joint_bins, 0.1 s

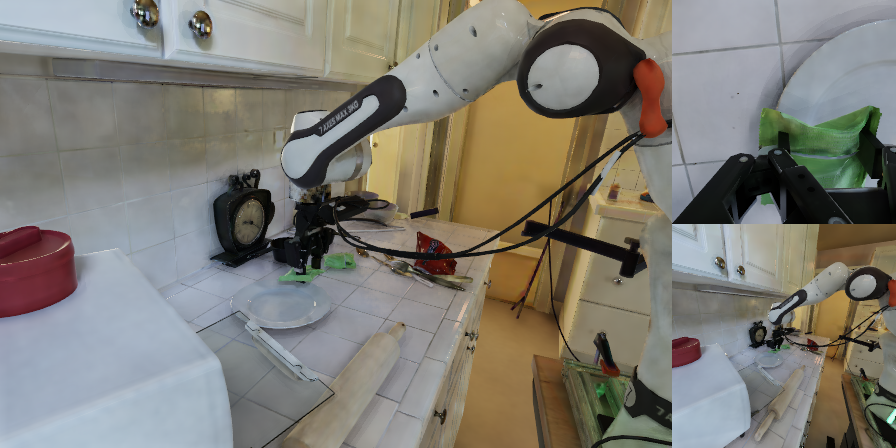R joints 14 31 -31 -101 20 125 -11, 634 -143 67, -3 2 -100, 22 98 1, 52. Camera 325 624 455, 30 -90 -31, -94 -33 6

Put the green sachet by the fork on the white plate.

130 129 128 130 128 127 134 102
